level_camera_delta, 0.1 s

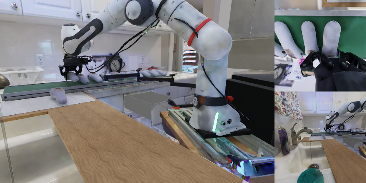R -438 156 1071, -19 92 35, -81 6 -59, 61. Camera 237, 0 22 97, 100 0 0

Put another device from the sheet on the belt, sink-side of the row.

R490512504502499502460
